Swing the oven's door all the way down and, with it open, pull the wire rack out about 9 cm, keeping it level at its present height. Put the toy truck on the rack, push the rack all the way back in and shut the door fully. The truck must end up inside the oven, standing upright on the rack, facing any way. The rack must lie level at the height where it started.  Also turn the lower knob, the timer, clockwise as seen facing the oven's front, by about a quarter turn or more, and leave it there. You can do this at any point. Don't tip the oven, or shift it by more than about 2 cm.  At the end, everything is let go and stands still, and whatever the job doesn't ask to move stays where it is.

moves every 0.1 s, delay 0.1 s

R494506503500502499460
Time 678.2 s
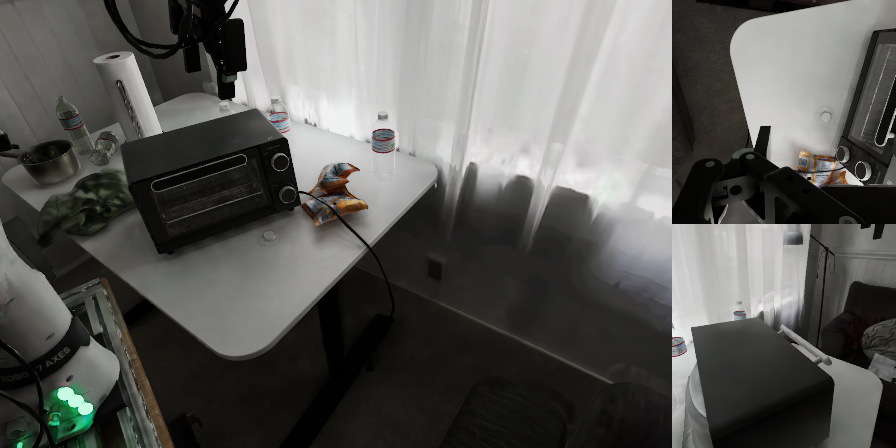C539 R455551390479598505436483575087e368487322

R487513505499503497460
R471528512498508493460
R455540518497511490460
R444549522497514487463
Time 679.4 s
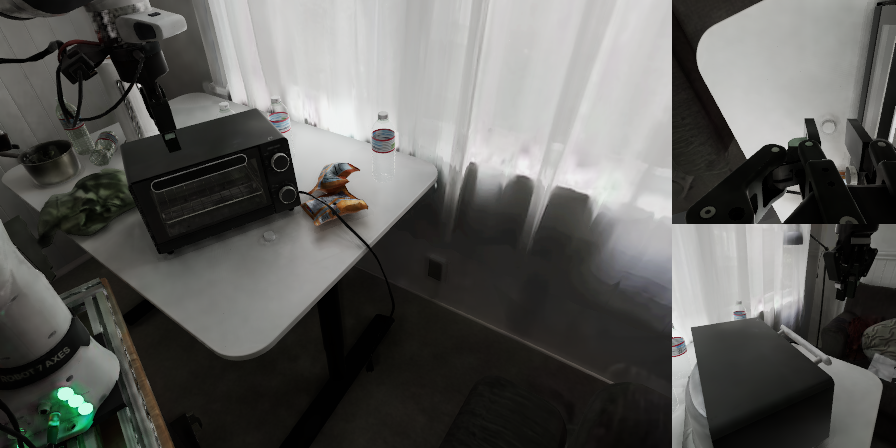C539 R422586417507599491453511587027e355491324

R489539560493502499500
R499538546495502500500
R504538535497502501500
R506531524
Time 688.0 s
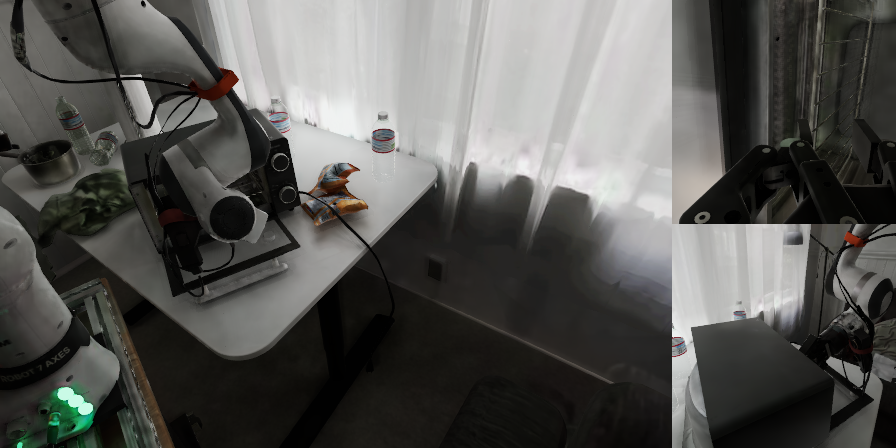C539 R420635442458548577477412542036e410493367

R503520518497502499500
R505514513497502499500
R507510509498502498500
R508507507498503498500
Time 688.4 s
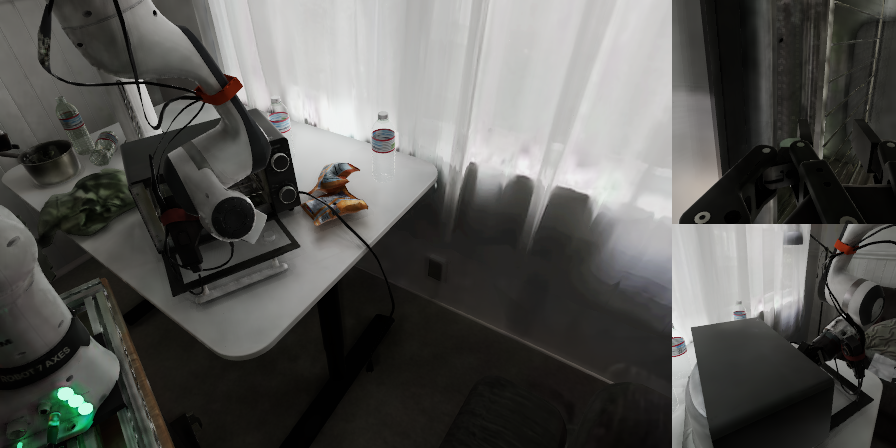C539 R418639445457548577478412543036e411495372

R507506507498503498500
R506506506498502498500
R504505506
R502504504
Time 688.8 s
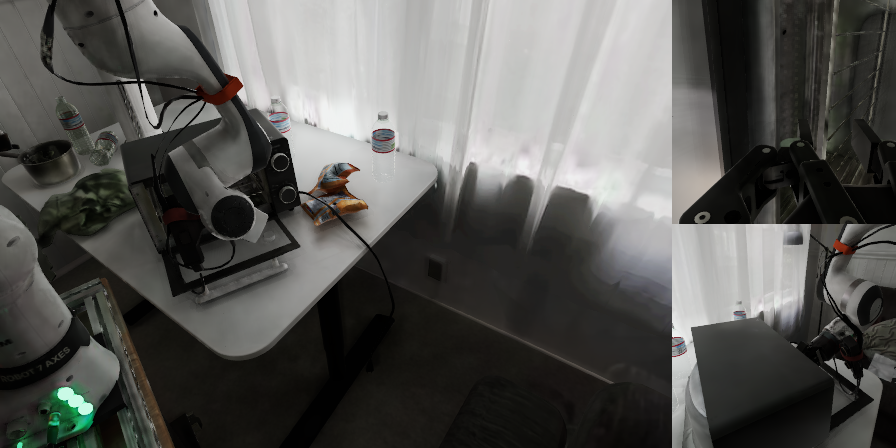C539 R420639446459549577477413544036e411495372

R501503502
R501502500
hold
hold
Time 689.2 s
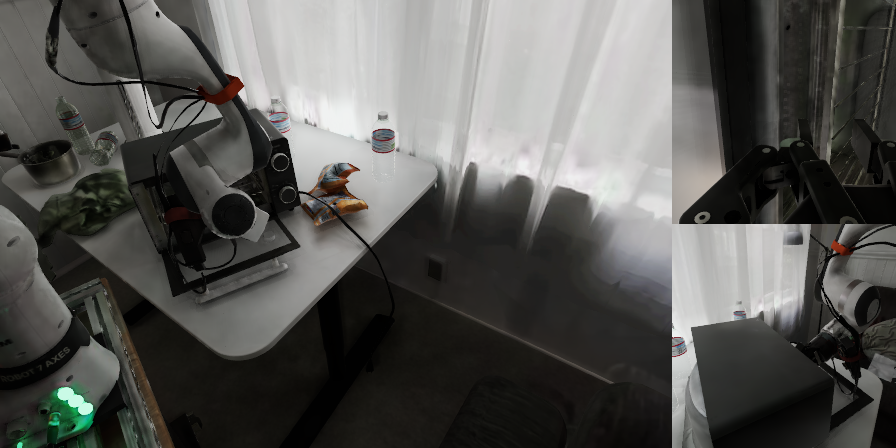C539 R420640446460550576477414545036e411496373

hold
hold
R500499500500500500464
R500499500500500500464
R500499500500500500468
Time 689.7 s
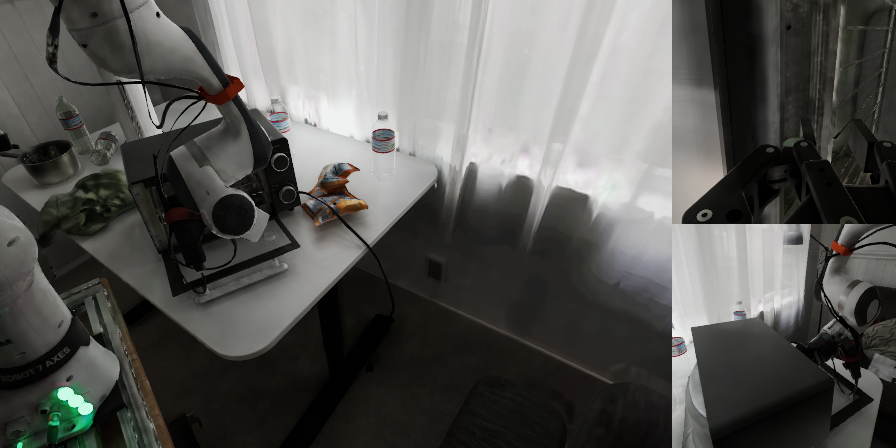C539 R420641447460550576477414545027e411496373

R500500501500500500478
R500502500500500500487
R500502499499500500488
R505502490499500500488
R510502481
R516502468
R522502455
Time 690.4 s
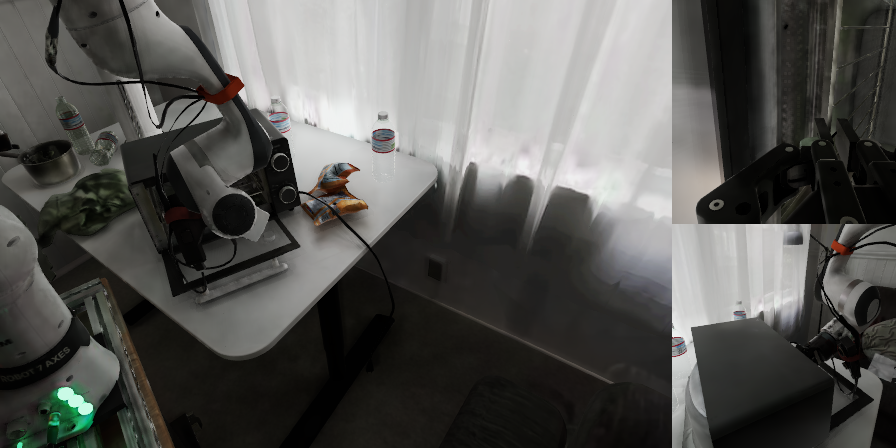C539 R421640446459550577477413544012e412496372

R527501447
R528501443
R524501450
R519500458
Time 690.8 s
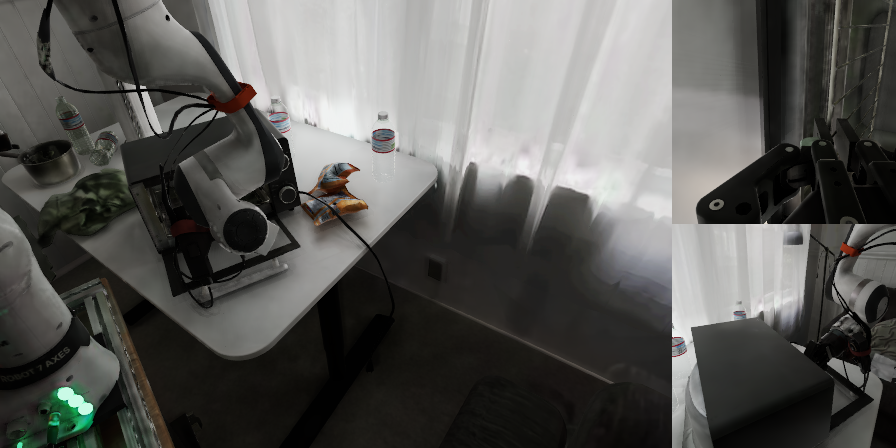C539 R428640433459550576478413545011e415495369

R512500471
R506499481
R502498487
R500498489
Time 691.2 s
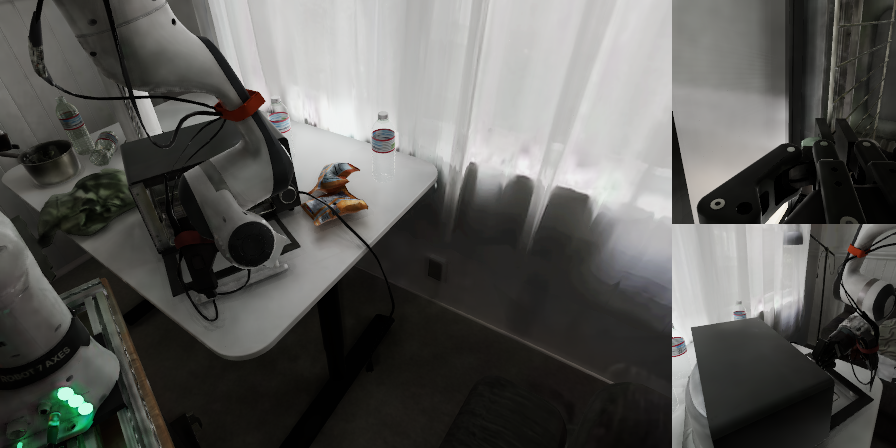C539 R431641429460550577478414545010e417495367

R500498489
R500498490
R498498493
R497499496
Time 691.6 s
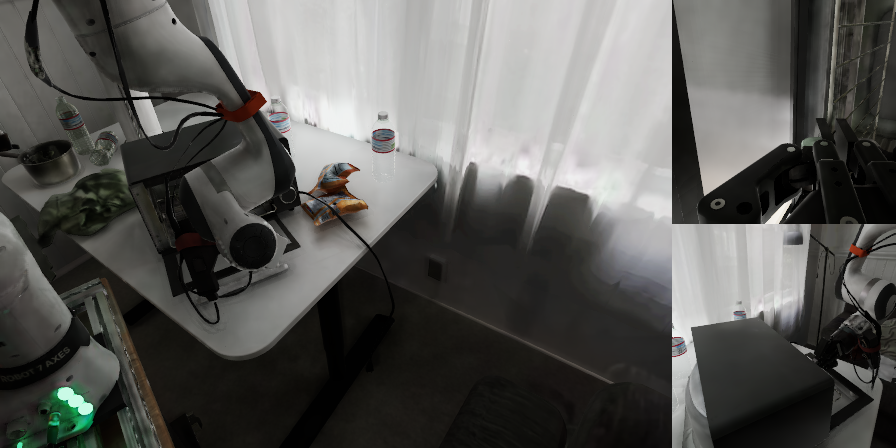C539 R432641426460551576477414545010e417495366

R496499500
R496499501
R496499502
R496499502
R496499501501499500520
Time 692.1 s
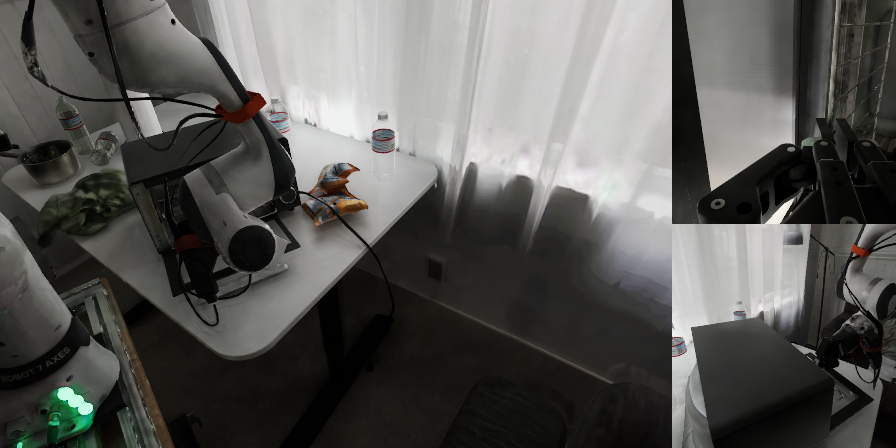C539 R432641426460551576477414545010e417495366

R496499501501499501520
R501494494501500501519
R509488489501501501510
R512474483496502498500
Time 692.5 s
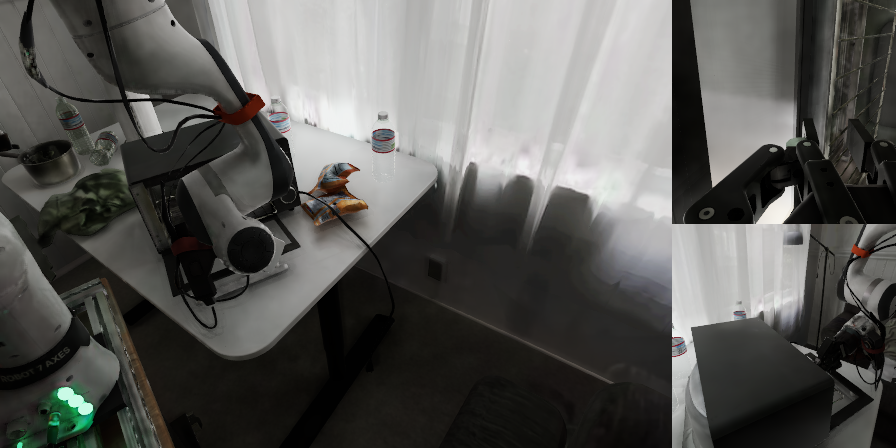C539 R430641424458551575476414545029e416494365

R514460480492503496500
R506445485484504492522
R498433493479505488522
R491428500478506486518
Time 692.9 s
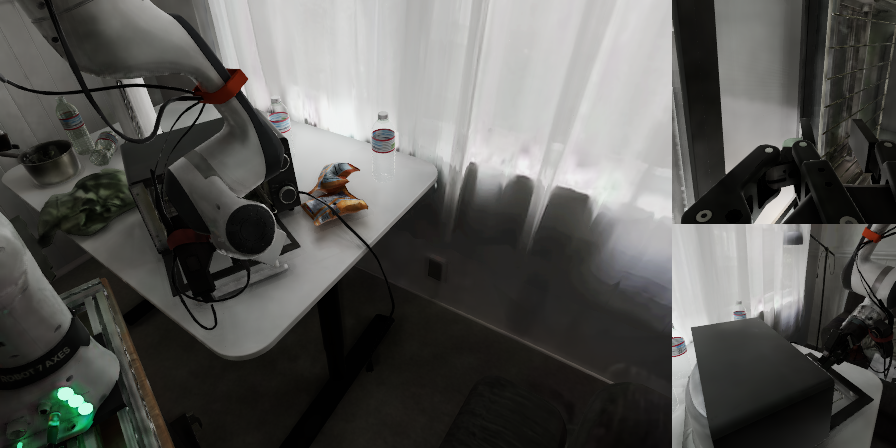C539 R432633416459564565469423556042e404488350

R486427504479506485509
R486430503479507484500
R488435499479507484500
R487438501477508483500
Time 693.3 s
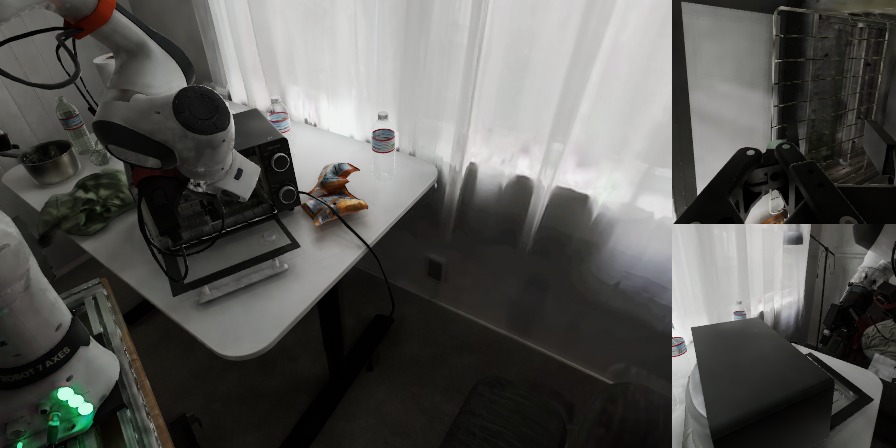C539 R426614418469583547458444571052e379485327

R485439504476508483500
R478445517477507485500
R474451530478505486500
R469463549482504489500
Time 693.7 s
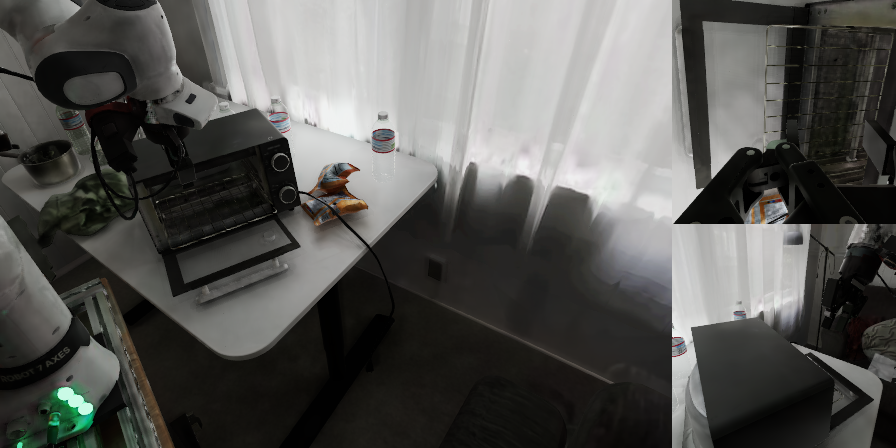C539 R419598420487596526450471582052e360490318

R464474565484502493500
R461484578487501496500
R459492587488500498500
R458497593490499501500
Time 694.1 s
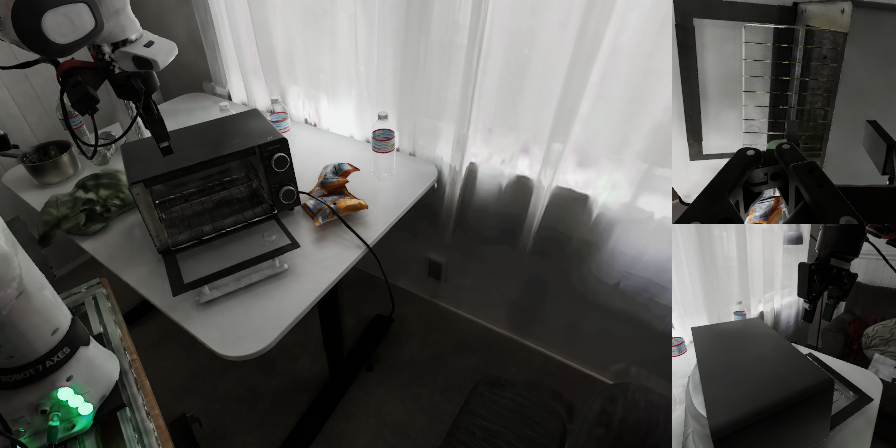C539 R408592436500599512446490584052e360489326

R457500597492498503500
R456503600494498505500
R456504601496498506500
R455505603497498507500
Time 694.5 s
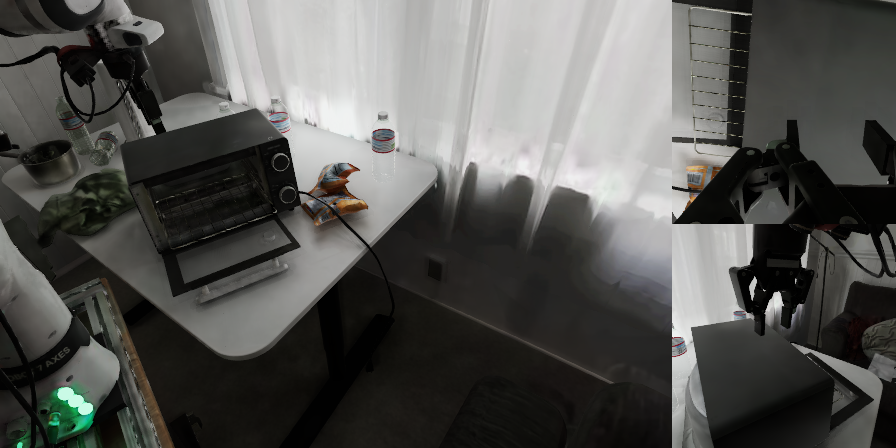C539 R397593460505600504440500580052e373486346

R454505604498498508500
R453505604498498509500
R452506603497499509500
R454513595496500508500
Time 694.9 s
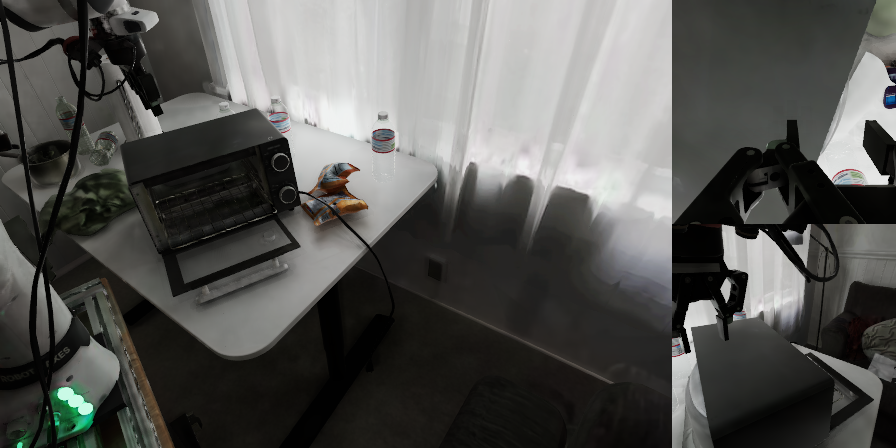C539 R387593485506600505434501575052e393491369

R457520588496500507500
R465533573496501506500
R471541561496502505500
R479552545496503504500
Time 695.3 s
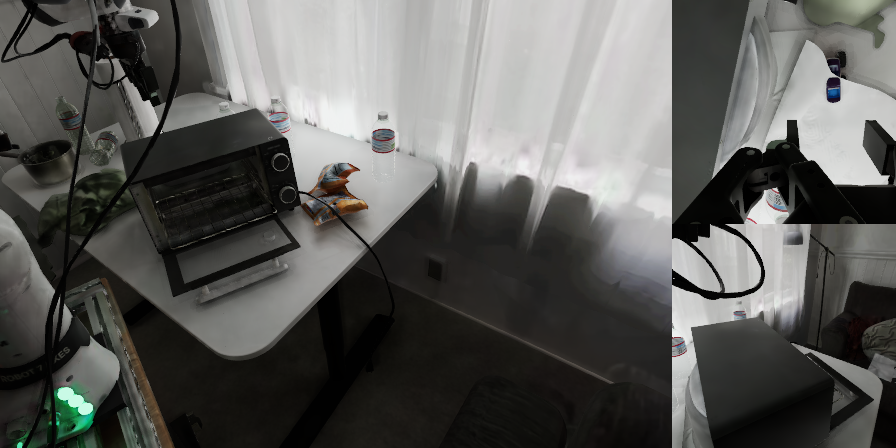C539 R377600506503600503430500572052e402504389

R485558534497504504500
R490565523497505503500
R492569518499505503500
R493567515500505503500
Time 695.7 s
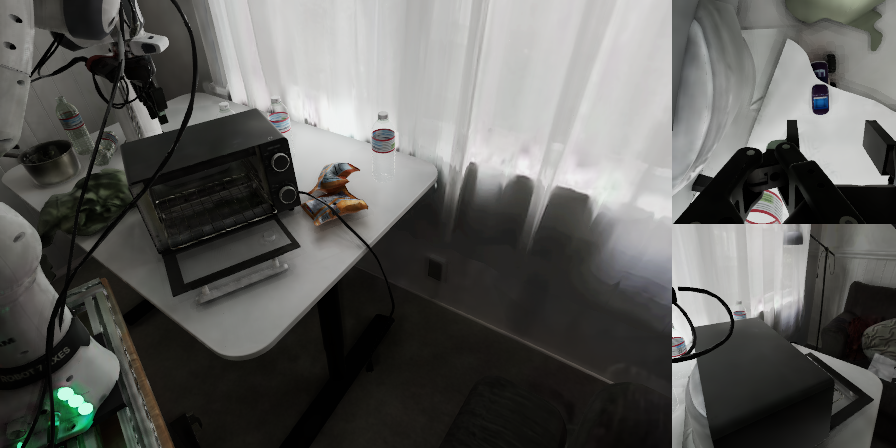C539 R375616511502600500430502571052e403514400

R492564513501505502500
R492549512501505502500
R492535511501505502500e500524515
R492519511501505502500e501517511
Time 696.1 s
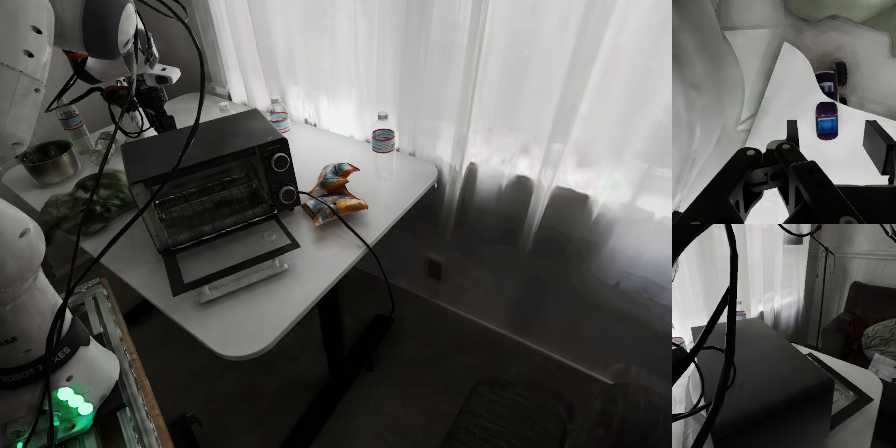C539 R375635512502600499429502571052e403522406

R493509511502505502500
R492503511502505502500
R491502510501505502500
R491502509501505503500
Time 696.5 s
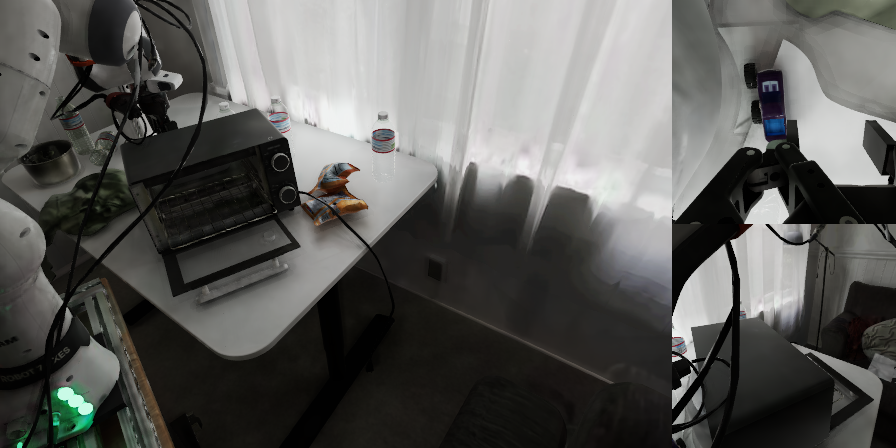C539 R376637512503600499429502571052e404523407

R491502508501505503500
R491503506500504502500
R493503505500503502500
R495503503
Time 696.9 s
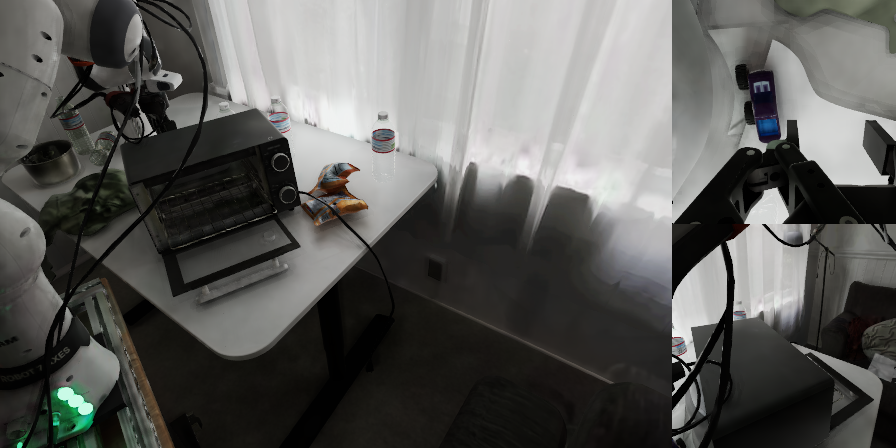C539 R374637514501600500432501573052e404525407

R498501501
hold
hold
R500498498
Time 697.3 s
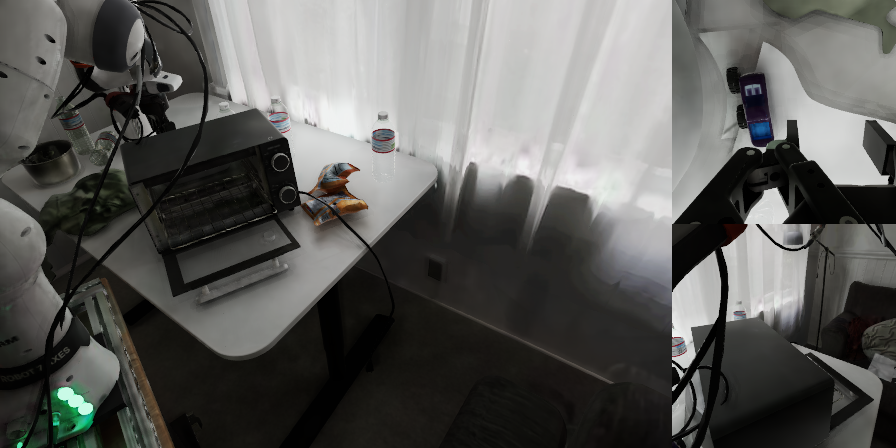C539 R374638515501600500433500574052e403526408

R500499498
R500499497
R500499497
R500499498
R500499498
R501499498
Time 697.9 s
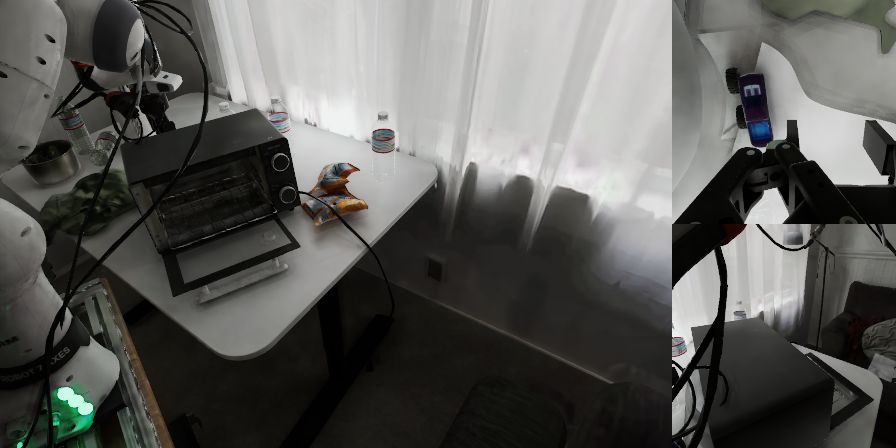C539 R373638515500600500433500574052e403526408

R501499498
R501499498
R501499498
R501499498
R501499498
R501499498
R507501492493497496490
R514503487486496493490
R521506483479494490493
R524510485475493488500
R520523490479495490500
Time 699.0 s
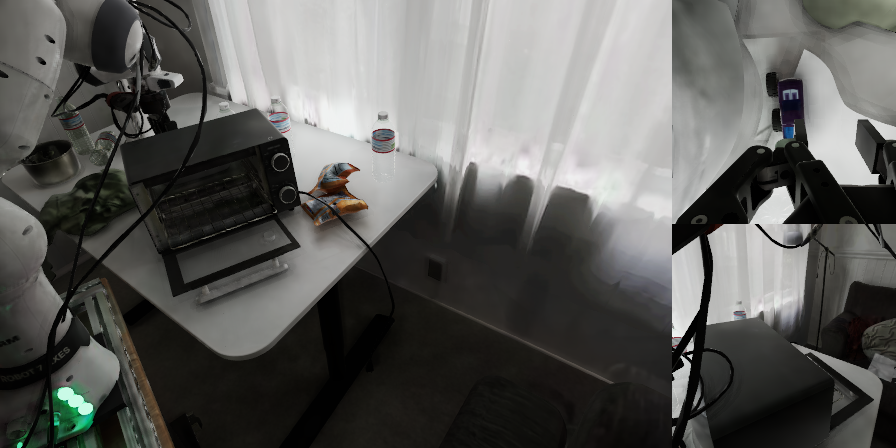C539 R379637506510598482430520568042e401528410

R515535495485496493500
R510540499492498496500
R510539500496499497500
R511532502499500497500
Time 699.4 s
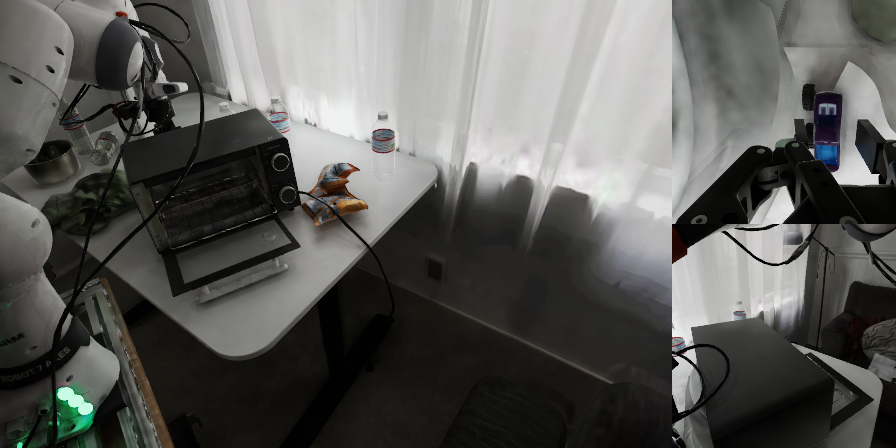C539 R382645502514594469429531563042e398536414

R510525504
R508518508502499497500
R507513510503499497500
R506510511503499497500
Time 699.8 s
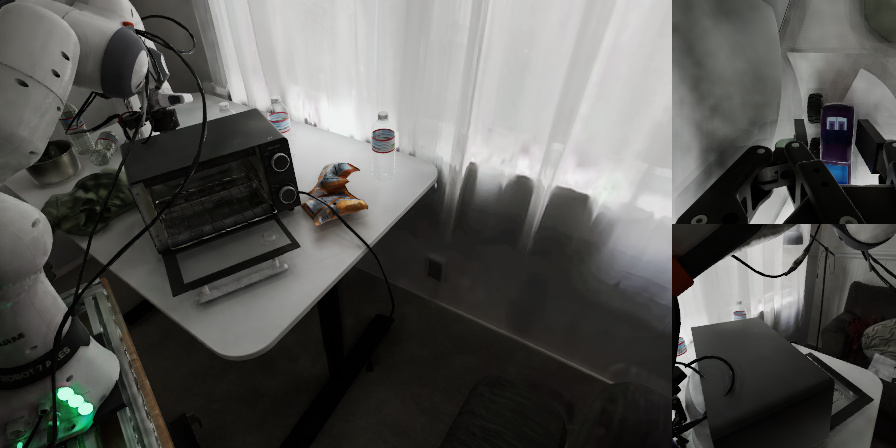C539 R383649501514593467429533563042e398538415

R506509511503499497500
R506509510503499497500
R506509510503499497500
R505509509502500498500
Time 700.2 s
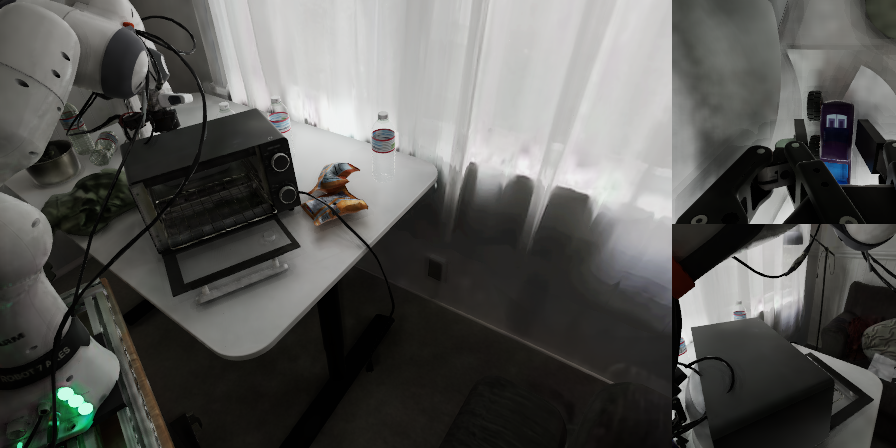C539 R383650502515594468429533562042e398539415

R503507507
R501504505
R500501503
hold
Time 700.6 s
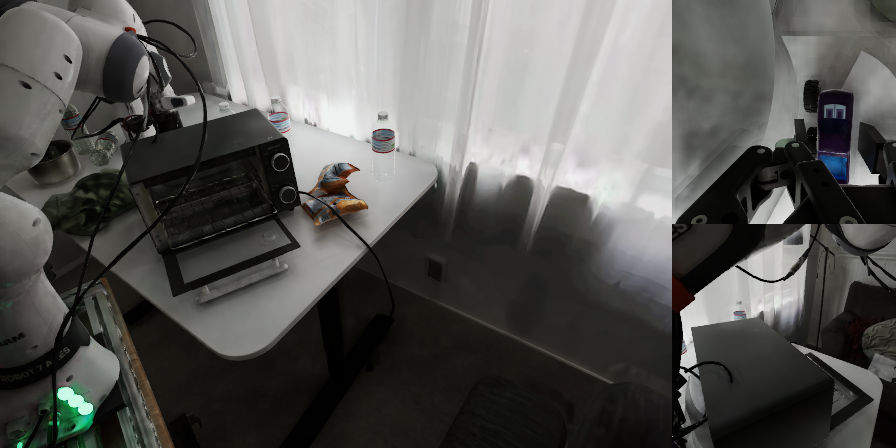C539 R384652503516594469429533563042e397541416

hold
R500498499
R500499498
R500499497
R500499497
R500499497
R500499497
R500499497
R500499497
R500499497
R500499497
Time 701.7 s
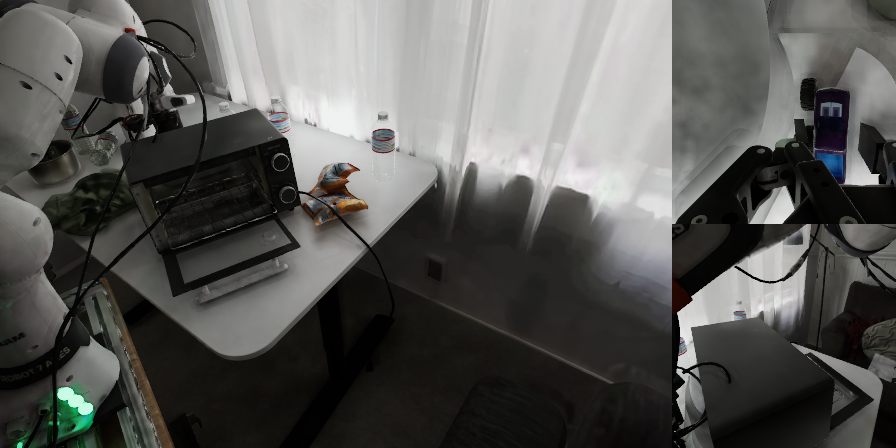C539 R384652503516594469430533563042e397541416

R500499497
R500499498
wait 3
R500499499500500500460
R500499499500500500460
R500500499500500500462
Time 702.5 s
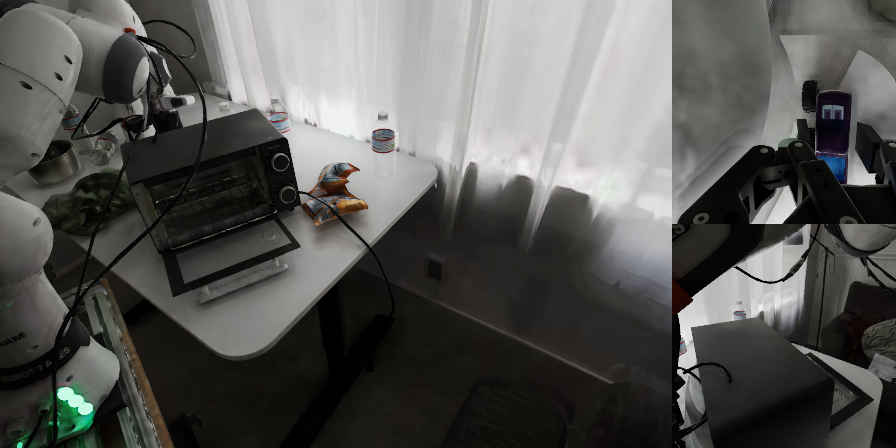C539 R384652503516594469430533563028e397541416

R500500499500500500472
R500500499500500500474
R500500499500500500474
R500493501500500500474
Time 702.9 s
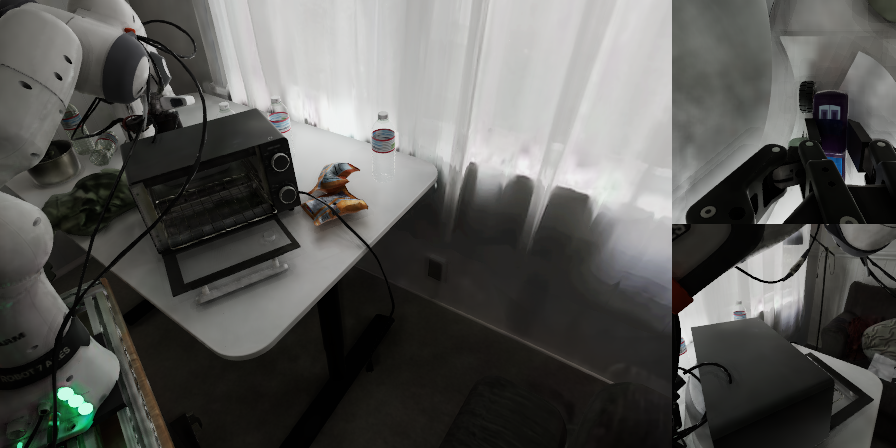C539 R384652503516594469430533563026e397541416

R499486503
R497476505
R495468507
R489458510
